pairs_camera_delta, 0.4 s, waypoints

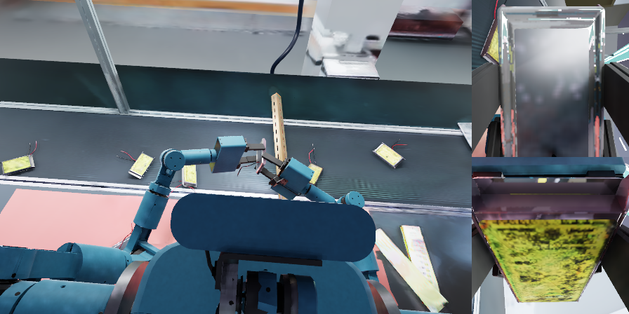R 89 17 955, -85 -53 7, 31 -60 -74, 58. L 73 -13 975, 92 -7 39, 27 -61 -75, 58. Camera 953, 2 -64 -77

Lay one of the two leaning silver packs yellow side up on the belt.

R: position x=+0 y=+0 z=+0 rotation rx=+0.1 ry=+0.2 rz=+0.0 grip=-11 | L: position x=-2 y=+0 z=+0 rotation rx=+0.5 ry=-0.1 rz=+0.6 grip=+14
